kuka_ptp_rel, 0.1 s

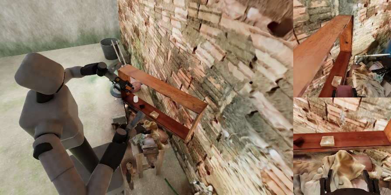R joints 41 61 -64 -120 80 26 -34, 480 -115 173, 73 35 -58, 43 -90 0, 70. L joints -16 64 12 -126 -67 46 -7, 458 148 311, 64 -59 -48, -69 -73 -2, 39. Camera 294 -616 1017, 25 65 -71, 94 -35 0

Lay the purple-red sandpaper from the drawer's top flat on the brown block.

R: GRIP(70.4)
L: PTP_REL {A1 0.70, A2 -3.04, A3 3.92, A4 1.27, A5 3.77, A6 -2.16, A7 2.35}
L: GRIP(22.8)
